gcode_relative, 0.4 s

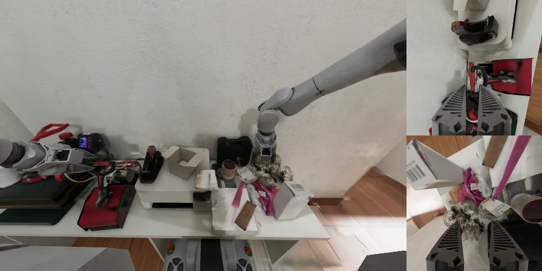R 387 -294 204, 21 -25 -95, 31 93 -18, 88. L 268 527 313, 64 5 -77, -77 -5 -64, 36. Base. Camera -115 25 703, 84 2 -54, 1 -100 -1

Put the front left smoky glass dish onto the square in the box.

T1 G91 G1 X20.9 Y-4.7 Z-21.4 A6.9 B-0.3 C12.7 S75.0
T2 G91 G1 X0.0 Y0.0 Z0.0 A0.0 B0.0 C0.0 S37.3
